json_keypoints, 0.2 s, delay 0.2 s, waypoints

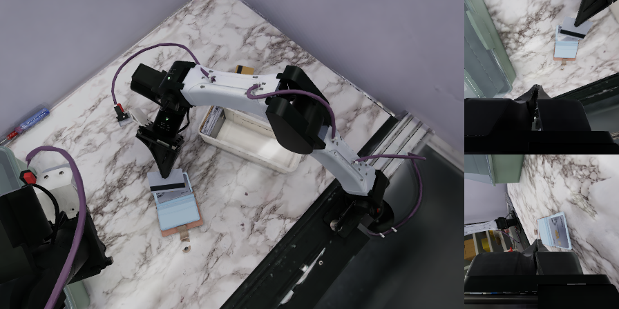R 390 -12 87, -19 84 -51, 35 -43 -83, 1. L 316 157 244, 37 -18 -91, -46 -89 -1, 0. Camera 149 3 752, 21 -22 -95, -72 -69 0
{"right": {"points": [412.5, -112.5, 148.9, 386.6, -7.5, 95.9, 393.8, -16.4, 78.8]}, "left": {"points": [271.2, 178.6, 353.3, 311.3, 147.8, 244.0, 320.5, 165.5, 244.2]}}

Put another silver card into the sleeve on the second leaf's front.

{"right": {"points": [408.9, -95.0, 114.5, 360.1, 8.9, 78.1, 368.0, 4.5, 60.3]}, "left": {"points": [271.2, 178.6, 352.7, 311.0, 147.8, 243.3, 320.3, 165.7, 243.5]}}
